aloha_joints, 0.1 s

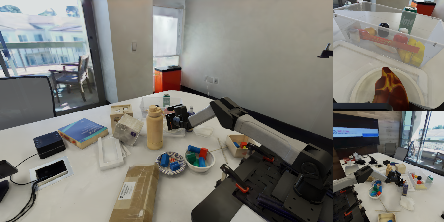R joints -6 176 130 22 16 -1, 686 -116 47, 84 -36 -40, -34 -93 12, 66. Camera 45 528 621, 66 -59 -46, -66 -75 3
[-0.100, 3.074, 2.271, 0.378, 0.281, -0.012, 0.90]

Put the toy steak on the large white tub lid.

[-0.103, 3.095, 2.274, 0.418, 0.268, -0.013, 0.82]
